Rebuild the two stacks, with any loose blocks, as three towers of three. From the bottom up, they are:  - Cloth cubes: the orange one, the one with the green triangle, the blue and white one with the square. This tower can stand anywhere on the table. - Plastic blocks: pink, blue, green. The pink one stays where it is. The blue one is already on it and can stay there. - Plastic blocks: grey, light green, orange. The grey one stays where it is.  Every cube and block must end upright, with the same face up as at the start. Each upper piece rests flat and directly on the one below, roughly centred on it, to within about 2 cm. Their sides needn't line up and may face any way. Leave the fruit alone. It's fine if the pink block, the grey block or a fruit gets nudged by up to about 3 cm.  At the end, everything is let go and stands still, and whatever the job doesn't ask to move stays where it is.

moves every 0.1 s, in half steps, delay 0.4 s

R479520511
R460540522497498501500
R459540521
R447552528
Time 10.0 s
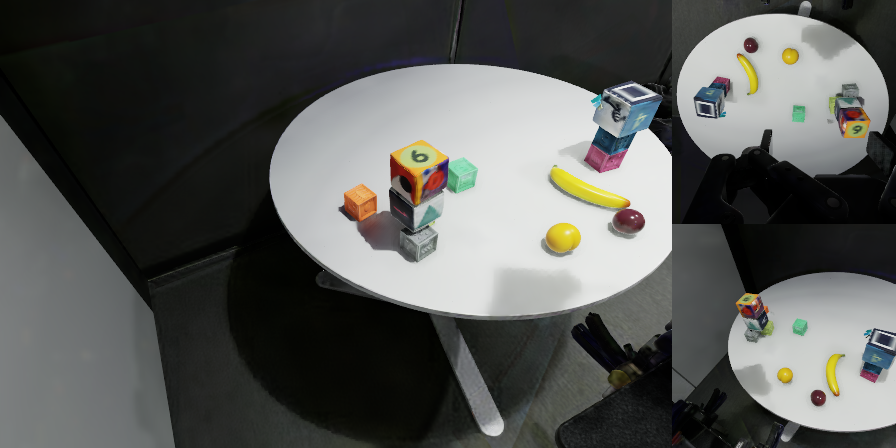C546 R602532356492595531411507456088e656474227

R438556532
R430562537497500501500
R444548526
R442550530
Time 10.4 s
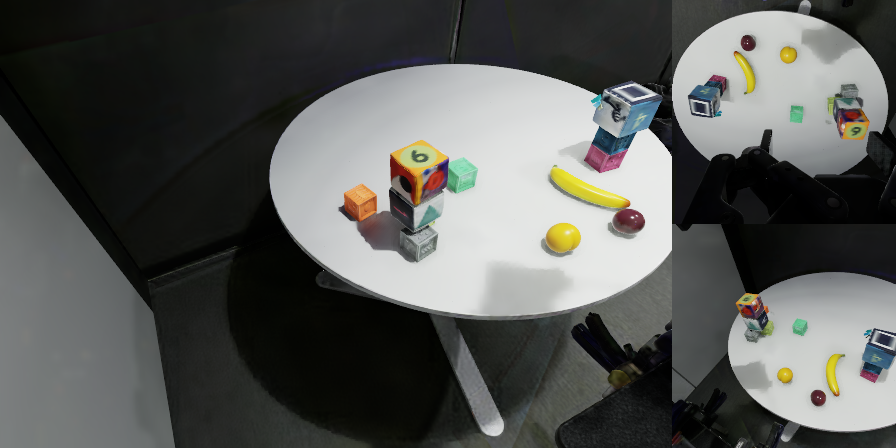C546 R599536358492595530411507454088e655472230

R438550532496500502500
R430554537
R442542530
R438544532
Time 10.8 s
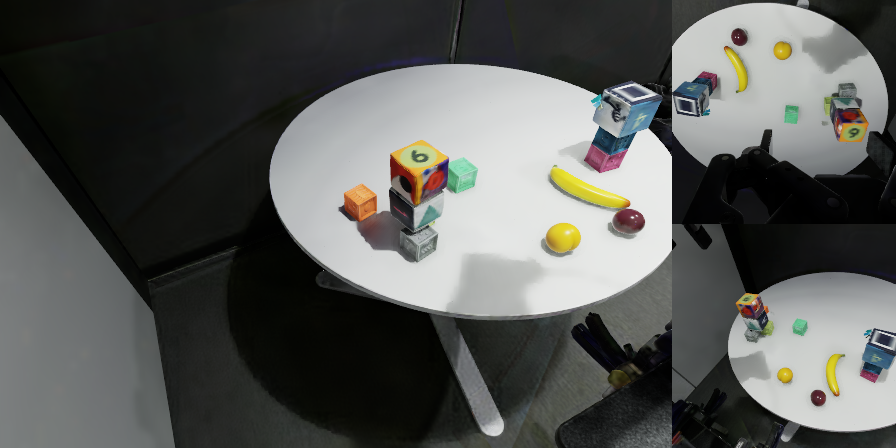C546 R591544363492595530412507453088e651467239

R433544536496502502500
R425550541495500504500
R438540535
R436544538
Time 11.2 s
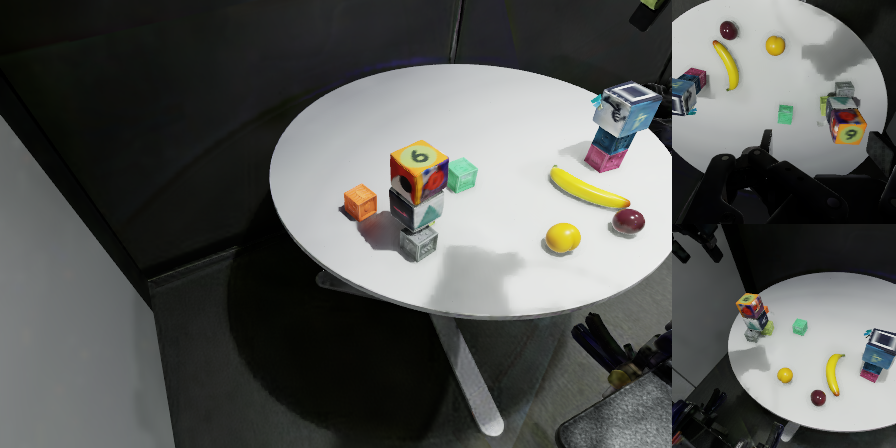C546 R584552366492595529413507452088e647463247

R433548541494502501500
R424554543
R437542534
R436546538497500501500
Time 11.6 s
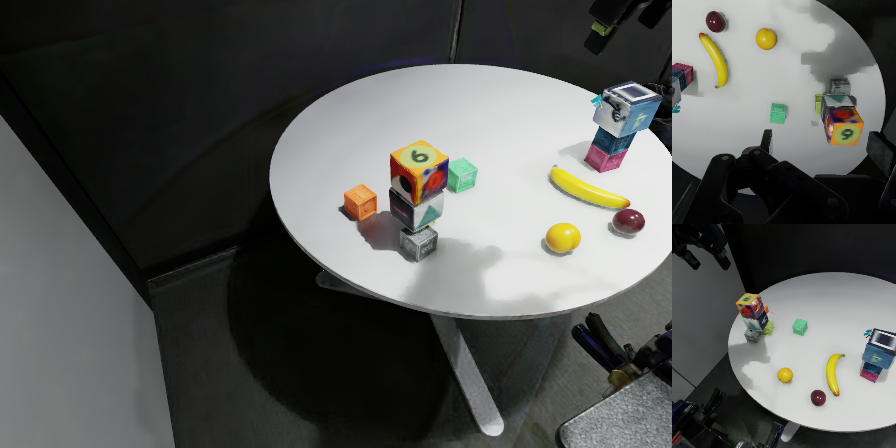C546 R577560370491596527413506451088e642460257

R436550543
R430554548498500499500
R444544541
R440548543
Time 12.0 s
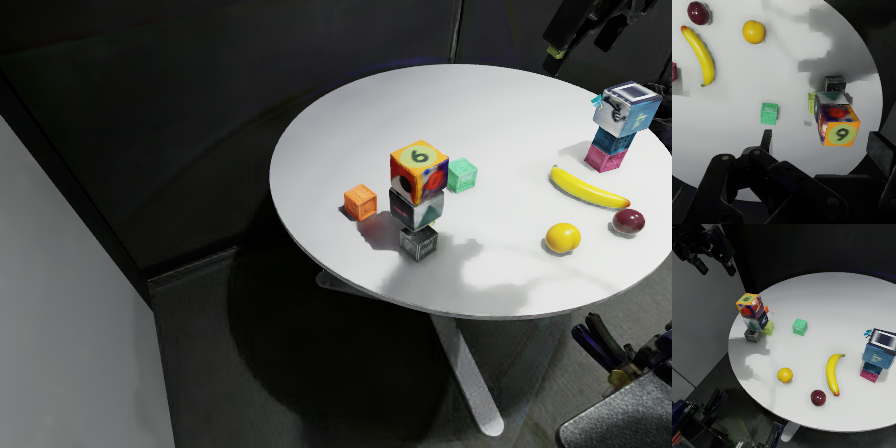C546 R568567374490596525413504451088e635458268

R438550547498500499500
R432556550
R444544541
R440548543499500502500
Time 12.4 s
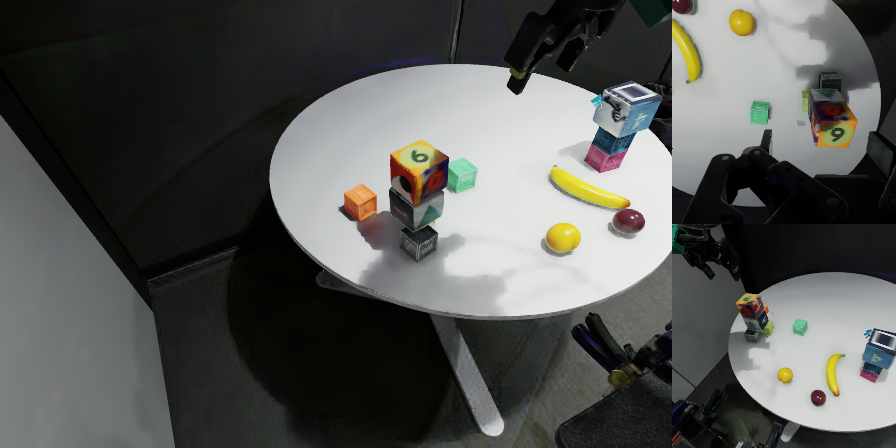C546 R561575378490597524414503450088e630459279

R435550544
R428556547499500502500
R440544540
R437550541498500499500
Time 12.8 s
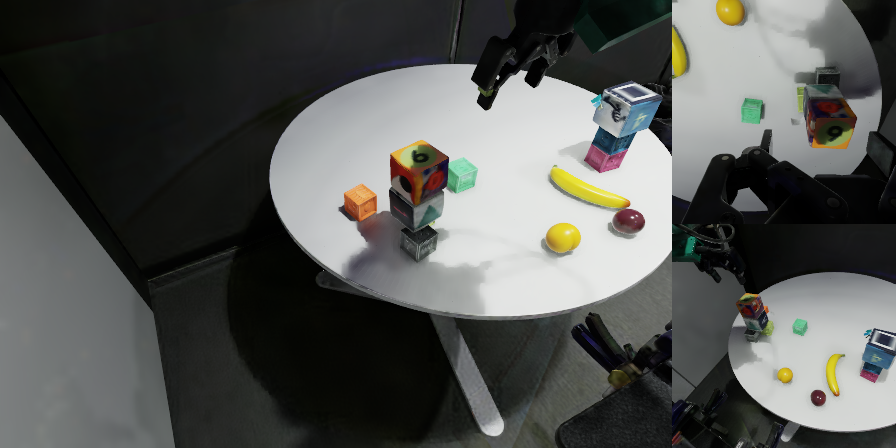C546 R554582382490597523414503449088e624461290

R433552543498498499500
R426556548
R440546540
R443546542
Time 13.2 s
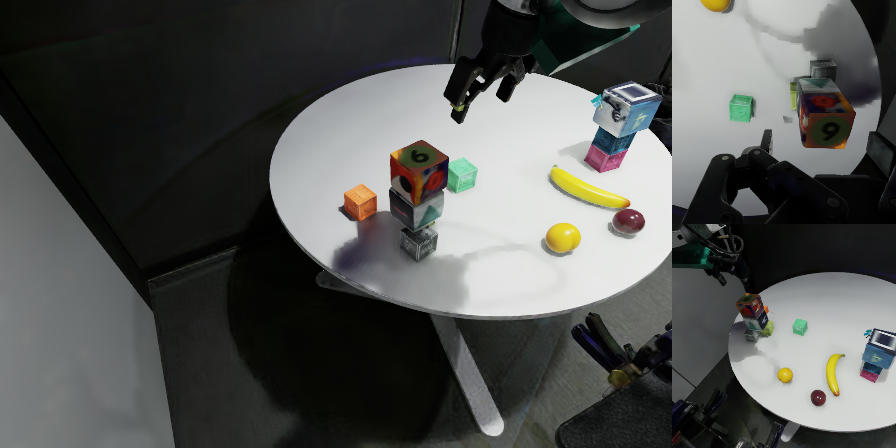C546 R546590386489597521414502448088e619465299

R449542541500500500500
R450538542
R454534540
R461530537
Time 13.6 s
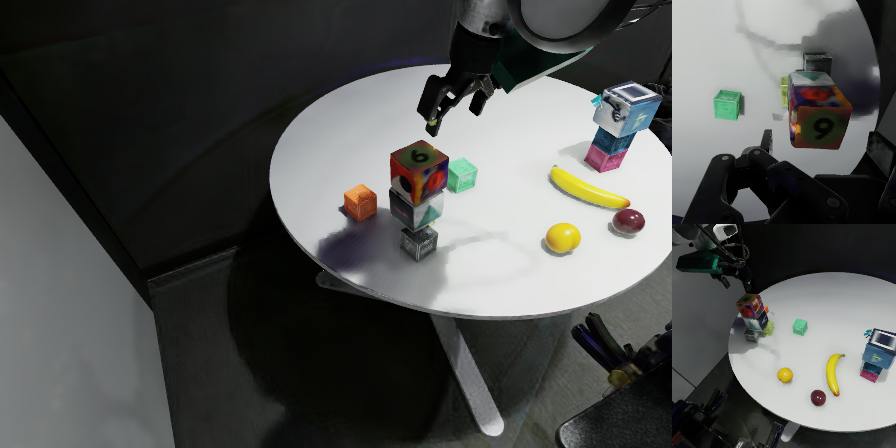C546 R538597390489598519415501447088e613470308

R472522530
R476516527
R480512525
R481510523
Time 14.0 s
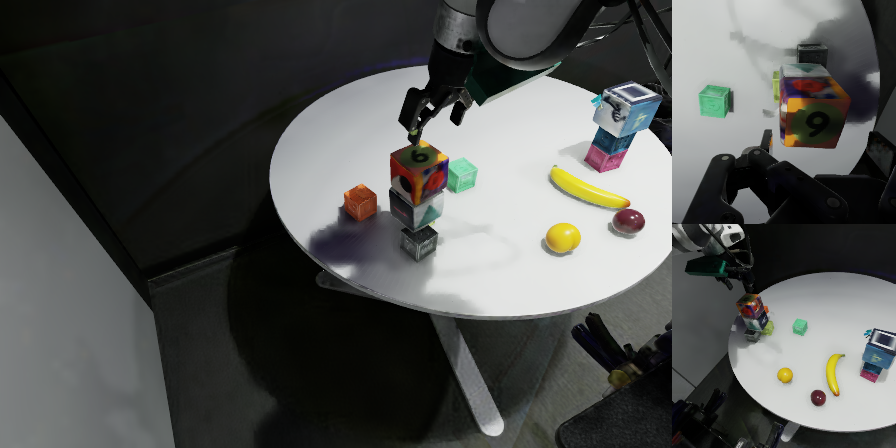C546 R532603393488598518416500446088e609475314

R481510523
R482510522501502498500
R484512523
R487508520
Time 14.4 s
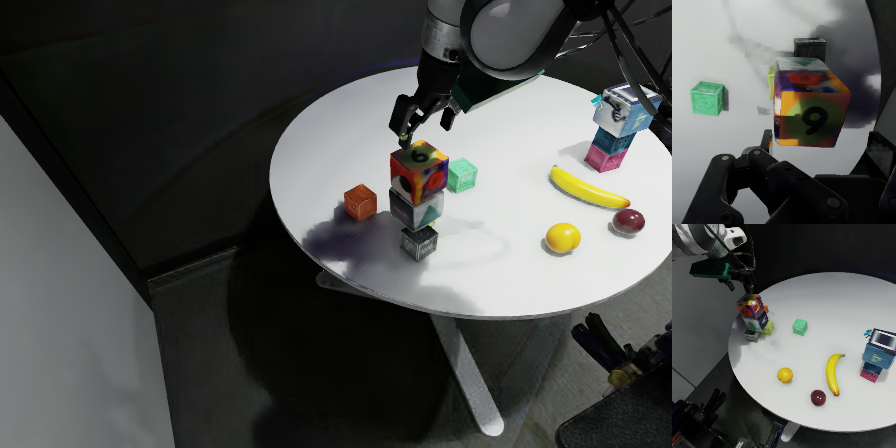C546 R529606395488598518416500446088e607478317

R491504518
R493500515
R495498511
R496496510
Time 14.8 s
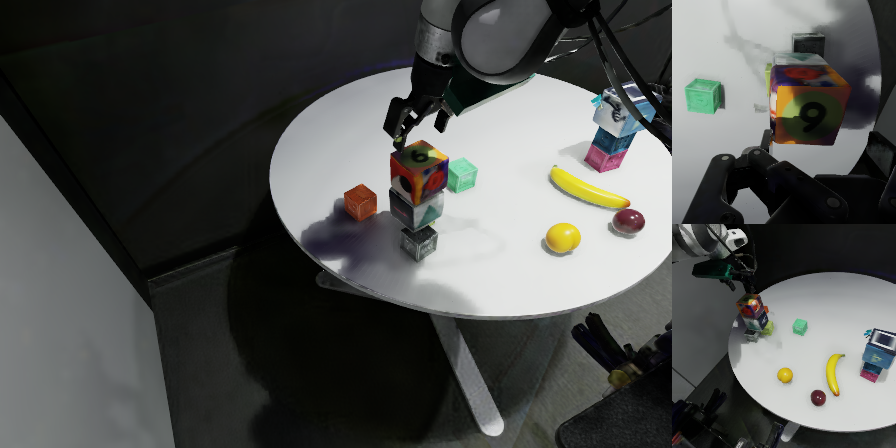C546 R527608396488598518416499446088e605480318

R496498510
R499498509
R500500507
R502500504
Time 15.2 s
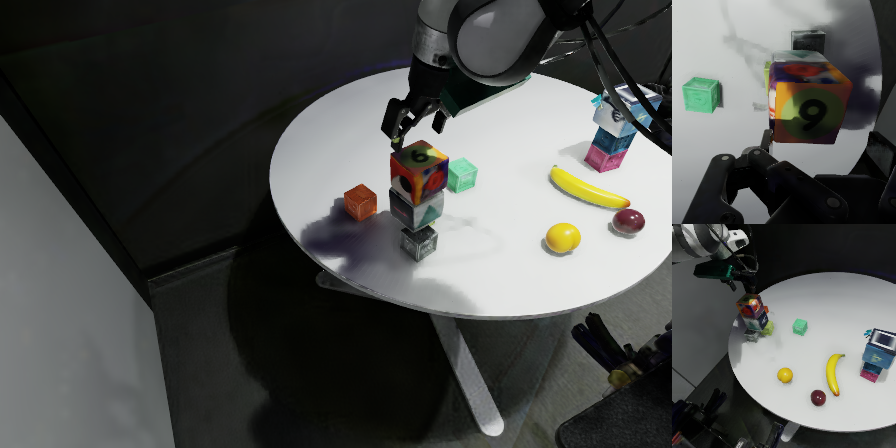C546 R526609397488598518416499446088e605481319

hold
hold
hold
hold
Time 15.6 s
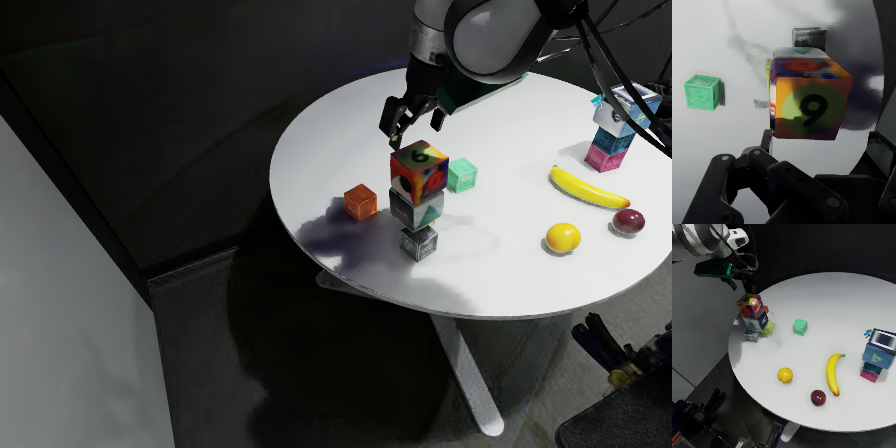C546 R526608398489598518415500447088e604482319

hold
R507506497500496500500
R512512496
R512532496
R509552496
R507566497
R501574498502496504500
R499570497502496504500
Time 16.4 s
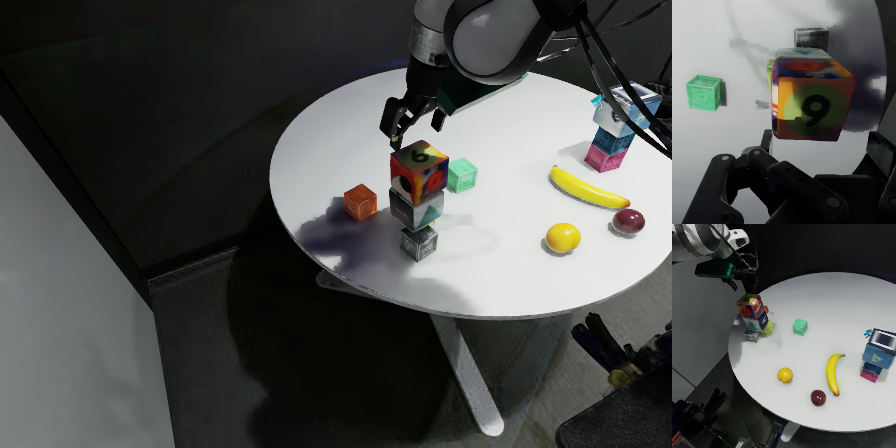C546 R526609398490598518415501447088e604482320

R499560494
R498538496
R496518500
R495504504
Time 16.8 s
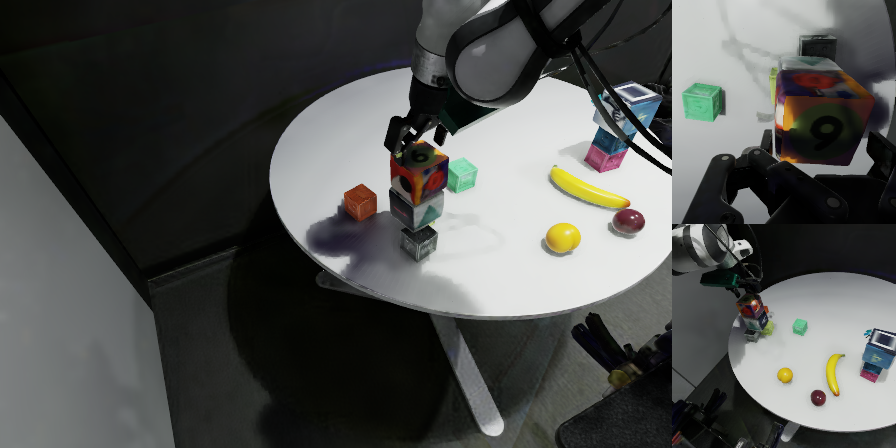C546 R528618398491598518416502446088e602486322

R495496504
R495496504504500505460
R495496504504500505460
R496496502502500504460
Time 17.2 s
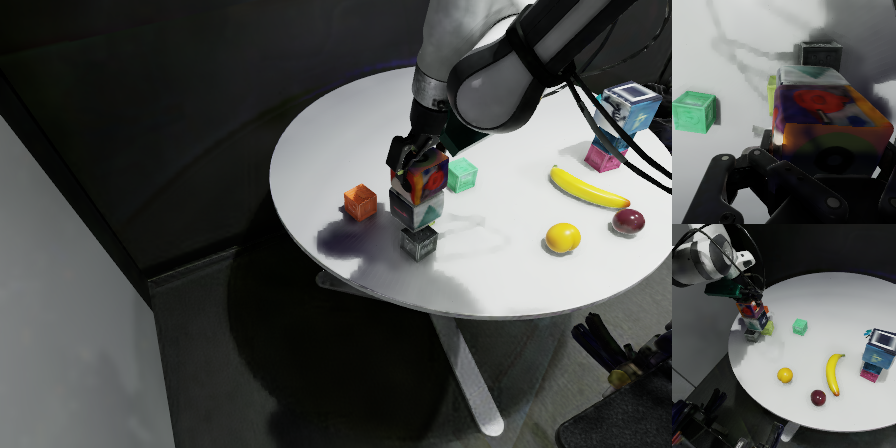C546 R529625397491598517417502445088e600489324

R497498501501500503460
R501500498501500503460
R501500498501500503460
R502502497499500502460
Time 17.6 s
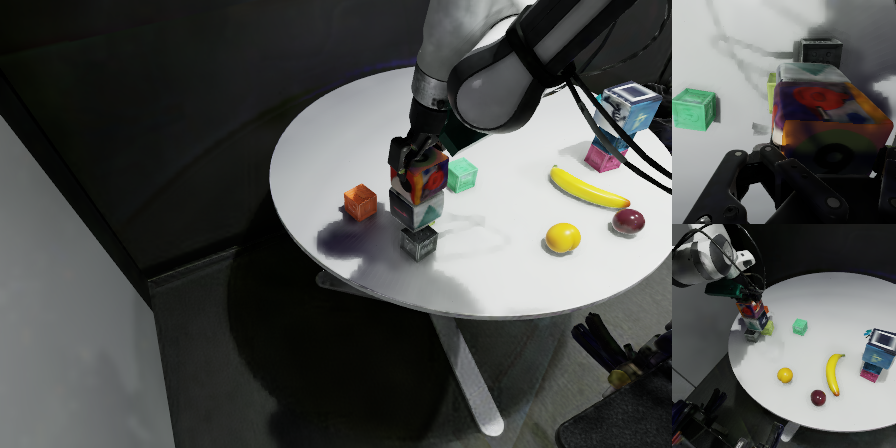C546 R528624398490598518417501445071e600489324

R503502495
R503500495
R502500497
hold
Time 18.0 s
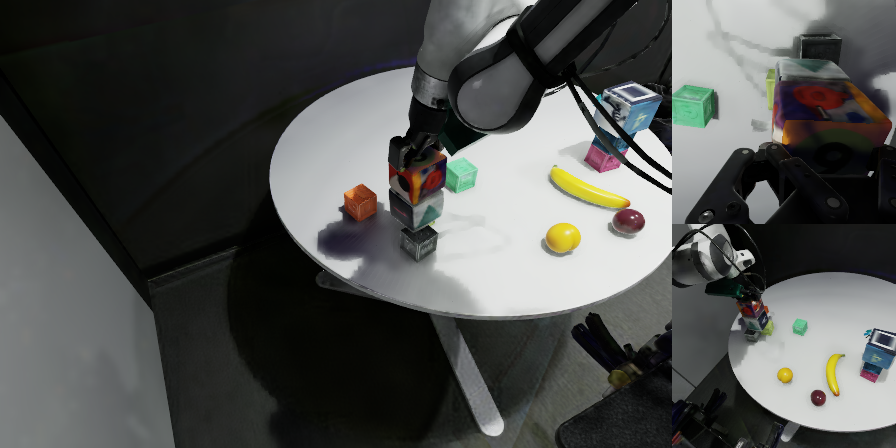C546 R528624398488598519417501445067e600489324

R505484496
R506470494
R504444493
R504420490
R505428489
R508446484
R509466482
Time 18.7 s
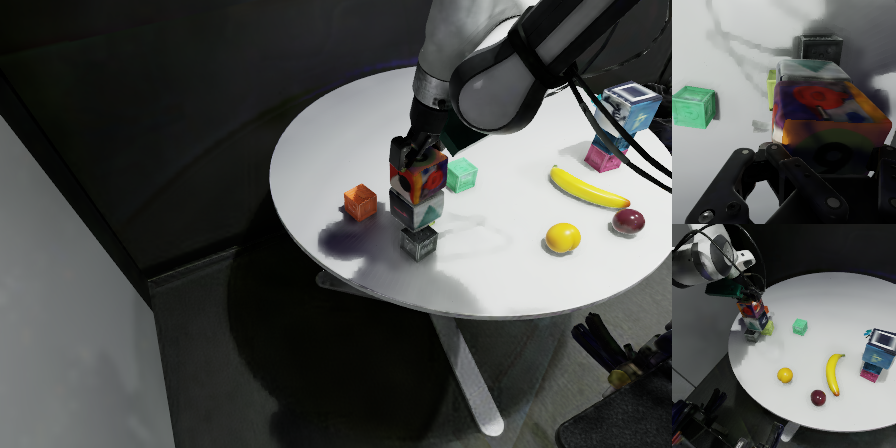C546 R528624398488597519416501445067e601488324

R509482482
R507488485
R506488487
R504486490
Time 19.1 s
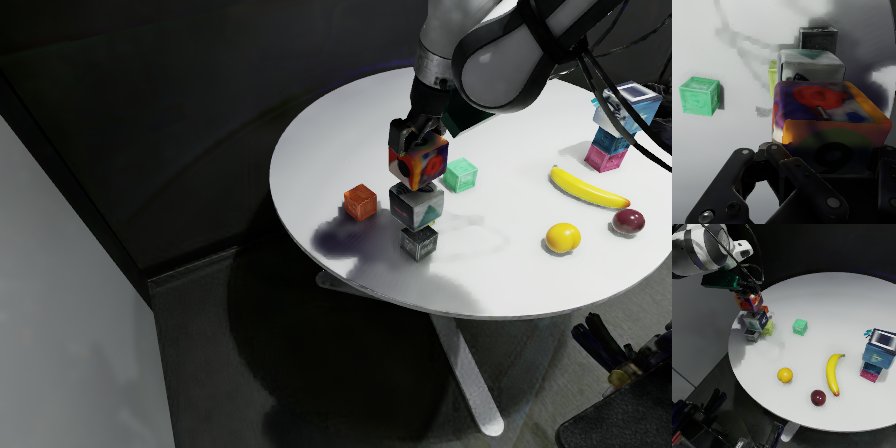C546 R528616399487597520416501446067e603485322

R501488494
R502492497
hold
hold
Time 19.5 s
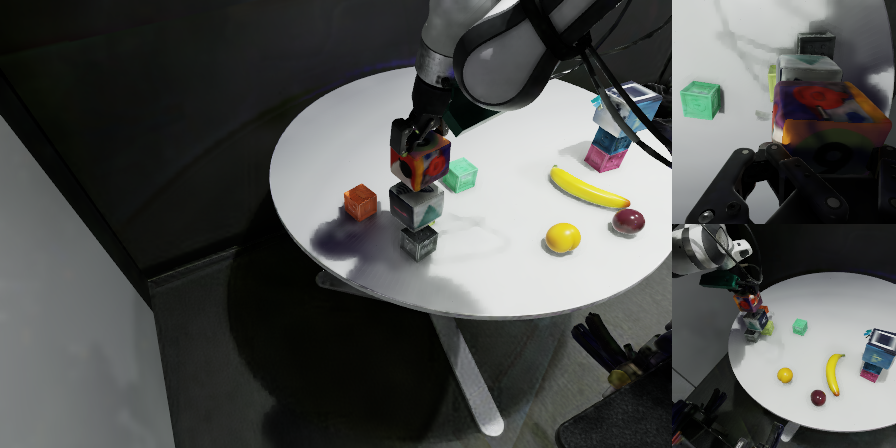C546 R528616397488597519416500446067e603484321

hold
hold
hold
R496502502
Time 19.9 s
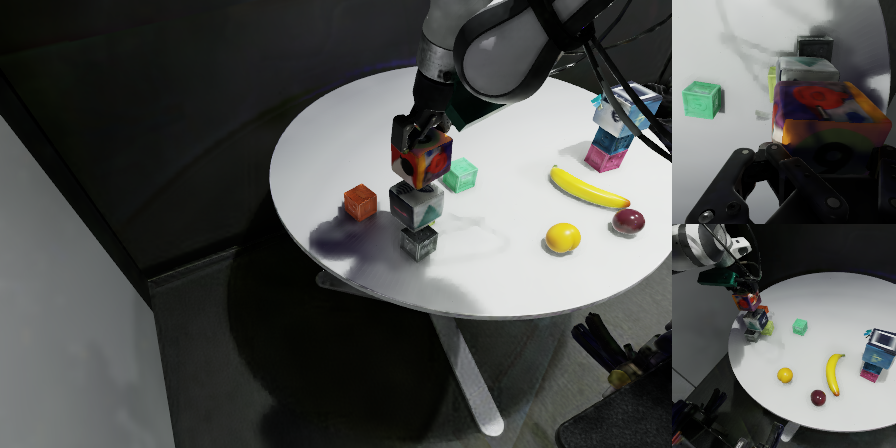C546 R529614397488598518417500445067e604483321

R496502502
R496502502
R496502502
R496502502
R519504523502506501490
R540506546502510501490
R542506550502510501490
R552516560503512499490
R553524566503512499490
R555534571502514501490
R555540579502514501490
